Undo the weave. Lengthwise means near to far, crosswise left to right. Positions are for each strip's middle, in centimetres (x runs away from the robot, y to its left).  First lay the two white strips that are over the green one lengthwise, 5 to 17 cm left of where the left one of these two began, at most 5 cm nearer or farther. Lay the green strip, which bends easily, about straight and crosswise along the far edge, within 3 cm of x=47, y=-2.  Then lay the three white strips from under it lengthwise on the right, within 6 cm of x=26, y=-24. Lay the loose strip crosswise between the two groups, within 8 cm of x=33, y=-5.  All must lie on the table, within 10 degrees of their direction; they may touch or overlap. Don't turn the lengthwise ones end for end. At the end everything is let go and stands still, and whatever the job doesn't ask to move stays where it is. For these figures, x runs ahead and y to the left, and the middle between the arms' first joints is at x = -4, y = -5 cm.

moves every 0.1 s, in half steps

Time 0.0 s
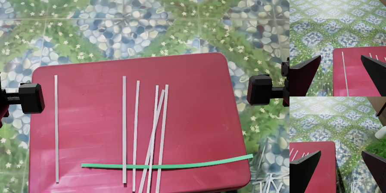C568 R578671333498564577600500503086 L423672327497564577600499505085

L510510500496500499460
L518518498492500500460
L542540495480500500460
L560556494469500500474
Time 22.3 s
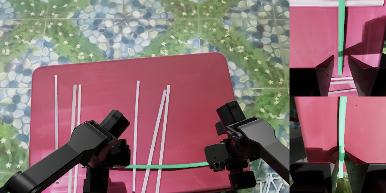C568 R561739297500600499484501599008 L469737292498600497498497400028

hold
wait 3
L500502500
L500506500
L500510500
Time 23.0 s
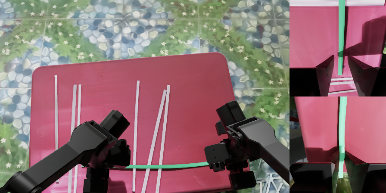C568 R561739297500600499484501599008 L469738292498600497498497400028

L500512500
L500508500
L500508498
L500508500
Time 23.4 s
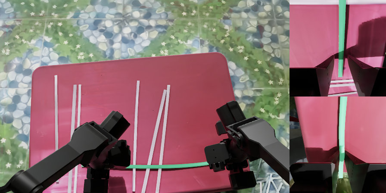C568 R561739297500600499484501599008 L469739292498600497498497400027

R500500500 L500500500
L500500500
hold
hold
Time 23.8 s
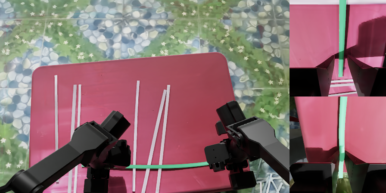C568 R561739297500600499484501599008 L469739292498600497498497400026

L500502500502500500492
L500502500502500500492
L500502500500500500490
L500502498
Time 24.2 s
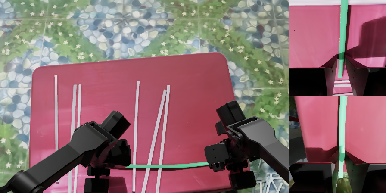C568 R561739297500600499484501599008 L470739293498600499498499400014

L502504498498500500490
L500504498498500500494
R500486500 L500488498
R500470500 L500472498
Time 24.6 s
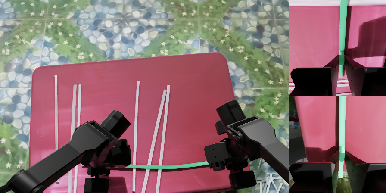C568 R561739297500600499484501599008 L470739293498600498498498400007

R500456502 L500456500
R500450500 L500448502
R500468500 L500464502
R500488500 L500486502
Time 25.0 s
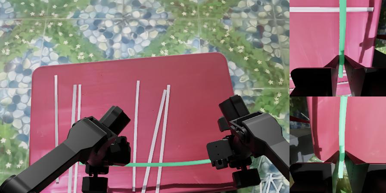C568 R561731297500600498484502599008 L470731292498600497498497400007

hold
hold
hold
hold
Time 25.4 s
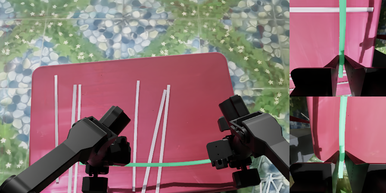C568 R561731297500600498484502599008 L470731292498600497498497400007

hold
hold
hold
hold
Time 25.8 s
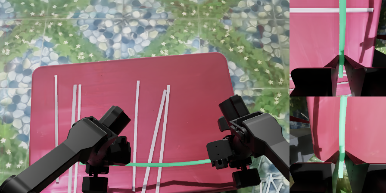C568 R561731297500600498484502599008 L470730292498600497498497400007

R496498511500502500500 L495500513
R491496524 L490498529
R479494555500508500500 L476494562
R472492579500512500500 L467490587
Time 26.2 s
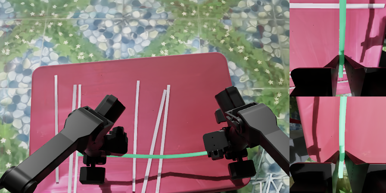C568 R558730305500600498488502599008 L467730301498600497498497400007

R462488602502514500500 L458488613502498500500
R458486613502514500500 L454490624
R455490618506512501500 L452492631504500499500
R455496616508510500500 L449496629508500498500
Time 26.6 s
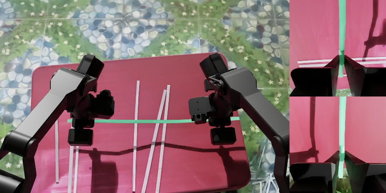C568 R550729327500600501497499600008 L458728326500600499499499400007

R455500618514506499500 L449500629514504499500
R455502616516504499500 L448502631516504501500
R455504616518504500500 L448504631518504500500
R455504618518506500500 L450504633518504500500
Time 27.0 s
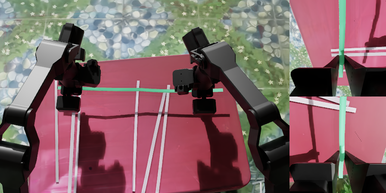C568 R541730347500599510500490599008 L449729349500600509496509400007

R462516600514504499500 L458520613514504499500
R470532584510502500500 L468534592510504500500
R486536550 L483538555
R497532527 L496534527
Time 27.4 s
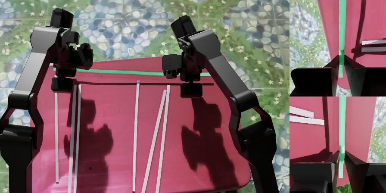C568 R535736364500598518502482598008 L443736368501599516494516401007

R502518510500502498515 L498518509498500500515
R501508504500500498515 L498510502498500500515
R500500500500500500509 L498502500500500500510
hold
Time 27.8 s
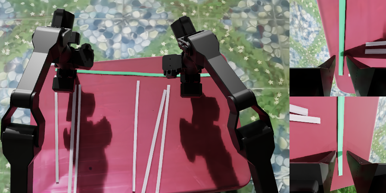C568 R535738365501598517502482598022 L443737368501599516494516401022

hold
hold
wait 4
R499490494 L501488496
R498478490 L499476494
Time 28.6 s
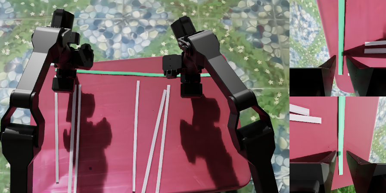C568 R535737365501598517502483598020 L443736368501599515494516401020

R492476473500506500500 L493452477
R489480457500512500500 L489440459
R483492448497532505500 L489450459503476493500
R483498448495550505500 L489468466503450487500
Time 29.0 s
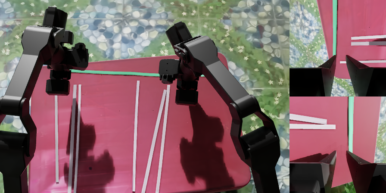C568 R533733356503599516516484597020 L441726361501599517504517402020

R476502423495568507500 L481472449504428481500
R469504398495578507500 L475462430504422479500
R461506381493582508500 L471456420506420478500
R463504381494582509500 L471454418506420478500
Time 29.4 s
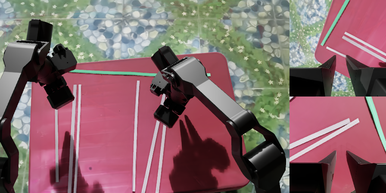C568 R527734336507599510564488576020 L436718348503598522556517419020

R463506379494584509500 L472454416506420478500
R463506379492584510500 L472456416505420476500
R461506381491584508500 L470454416505420476500
R461506381493584508500 L470456416505420476500
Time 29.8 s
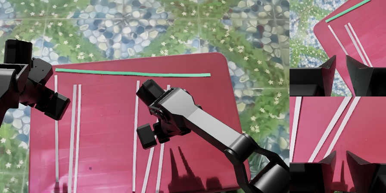C568 R521734314506600503594493535020 L431710334502596527589510456020

R466506395493572508500 L474460426504428481500
R471504410495562507500 L478466435503438483500
R481502441497542505500 L484476454502458489500
R488502462499528504500 L488486472503472493500
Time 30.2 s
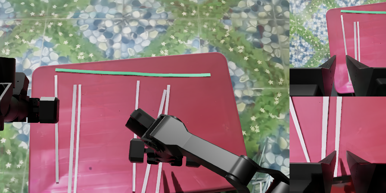C568 R515735295503600499599497490020 L426702320500595530600500500020

R494500483498512502500 L496494489502488498500
R497500495 L499498494
hold
hold
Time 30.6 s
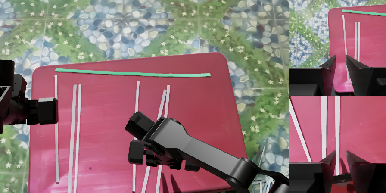C568 R514735294503600498599497487020 L426702319499595530600500504020

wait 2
R498502500
R496506501
R494508501
R496508501
R494506499
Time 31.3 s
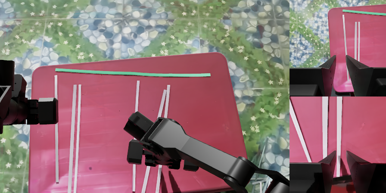C568 R514736294503600498599497487020 L426702319499595530600500504020

R494506501
R494508501
R496508499
R498506500
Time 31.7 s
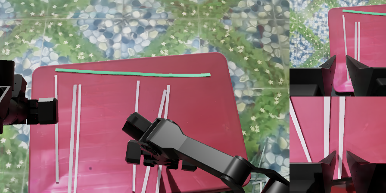C568 R513737295503600498599497487020 L426702319499595530600500504020

R500508500
R500510500
R500510500
R500508500
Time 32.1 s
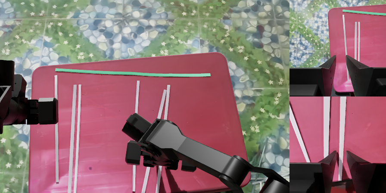C568 R513739295503600498599497487020 L426702319499595530600500504020

R502508498
R502510498
R500500500
R500500500
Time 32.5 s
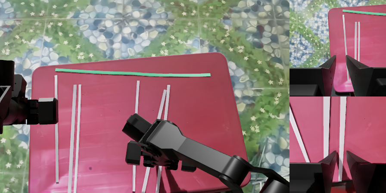C568 R513739295502600499599498487020 L426701319499595530600500504020

R500504498
hold
R502504500
R502504500
R502504498500500500492
R500504498500500500492
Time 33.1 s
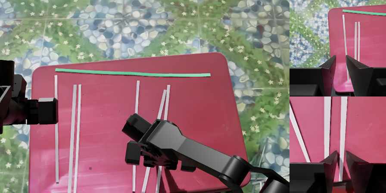C568 R512739295501600499599499487013 L426701319499595530600500504020

R502504500500500500489
R504504499
R504504497
hold
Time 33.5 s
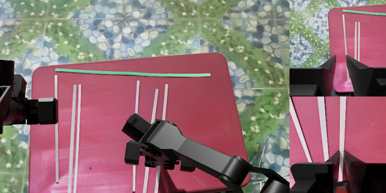C568 R511739295500600499599500487006 L426701319499595530600500504020

R502492500
R502480500
R502470500500500500506
R500462500
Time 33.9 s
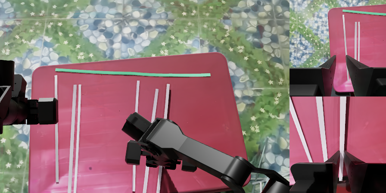C568 R513736294502600498599497487006 L426701319499595530600500504020

R496474503
R498488502
R498496500
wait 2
R511498502
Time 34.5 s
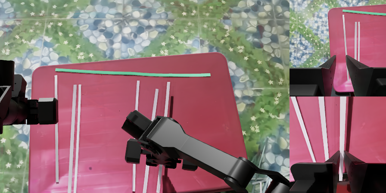C568 R513734294502600498599498487006 L426701319499595530600500504020

R523498503500498500500
R554498503500494500500
R577496505502490500500
R606496509502488500500
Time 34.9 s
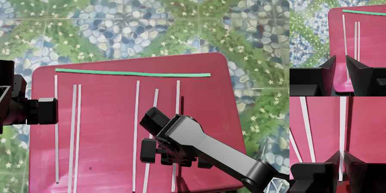C568 R522733295502600498599498490006 L426701319499595530600500504020

R619496510500488500500
R624496509500488500500
R624496507500486500500
R597512506502488500500
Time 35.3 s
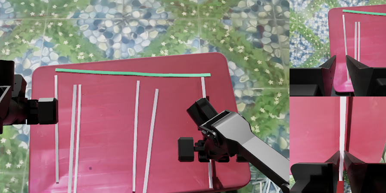C568 R549732297501600498600499500006 L426701319499595530600500504020

R575528505500492500500
R537532502
R513528501
R498518500502498500514
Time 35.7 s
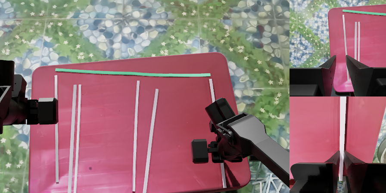C568 R556738298501600499600499503008 L426701319499595530600500504020

R500508500502500500514
R500502500500500500509
hold
hold
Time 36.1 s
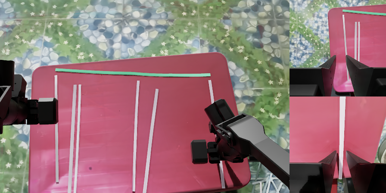C568 R556738298501600499600499503020 L426701319499595530600500504020

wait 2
R498486500
R496472501
R459468511500504500505
R423472522500508500505
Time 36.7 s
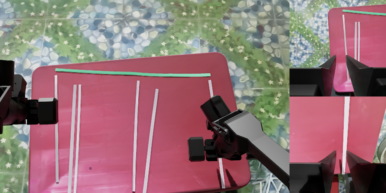C568 R551734299502600498600499501022 L426701319499595530600500504020

R388486531502510502500
R375498536500512500500
R365504536500512500500
R365504538500514500500
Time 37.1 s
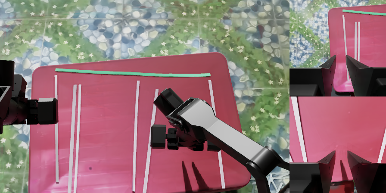C568 R525734306502600499600498493024 L426701319499595530600500504020

R380506533500510500500
R396504530500508500500
R431502521500506500500
R455500511
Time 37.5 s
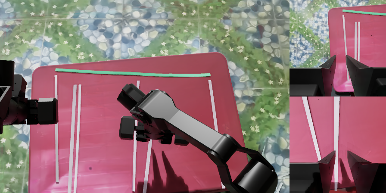C568 R507735311502600498599497488024 L426701319499595530600500504020

R481500506
R492500502
hold
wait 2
R500510500500502500500
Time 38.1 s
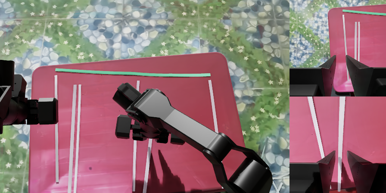C568 R506735312502600498599497488024 L426701319499595530600500504020

R500518500500504500500
R500524500
R500524500
R500520500498500500496
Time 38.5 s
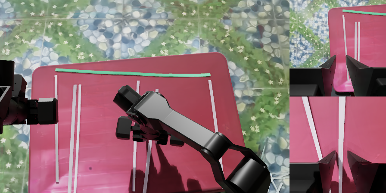C568 R506739312502600498599497486024 L426701319499595530600500504020

R500514498
R502510500500500500490
R504508499500500498495
R504508497498500498489
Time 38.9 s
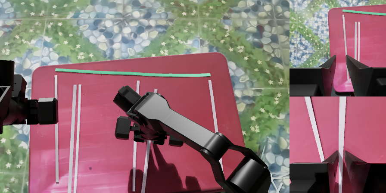C568 R505739312500600499599500486010 L426701319499595530600500504020

R504508499500500498494
R506508499
R505508497
R505494497
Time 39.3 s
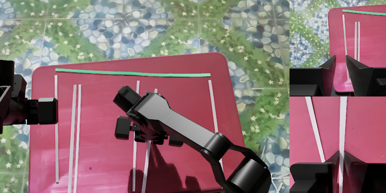C568 R505739312500600499599500486007 L426701319499595530600500504020

R506482499
R506470499
R500460500
R498474500
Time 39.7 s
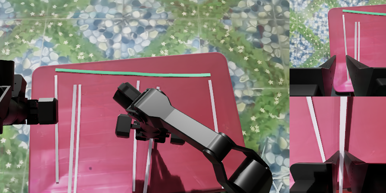C568 R506734312502600498599497486007 L426701319499595530600500504020

R500492500
hold
hold
R513500501
R525500503498498500500
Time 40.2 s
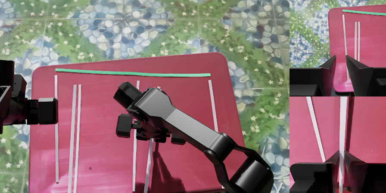C568 R507734312502600498599497486007 L426701319499595530600500504020

R555498509498494500500
R578496512500490500500
R605496515500488500500
R620498518500486500500
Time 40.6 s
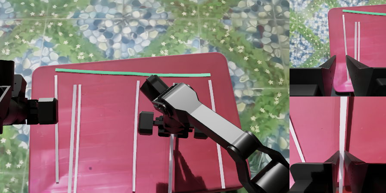C568 R524733315502600497600498493007 L426701319499595530600500504020

R626496519500486500500
R626496517500486500500
R599512514500490500500
R576528511500492500500
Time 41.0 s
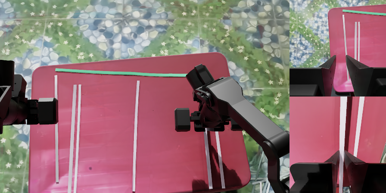C568 R546734318502600497600498501007 L426701319499595530600500504020

R536532505
R515530503
R500518500500500500513
R500508500500500500513
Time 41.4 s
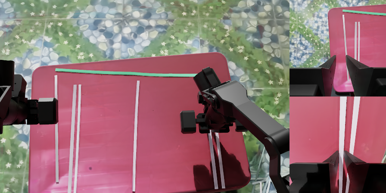C568 R549739318502600497600499502016 L426701319499595530600500504020

R500500500500500500509
hold
hold
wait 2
R498490500
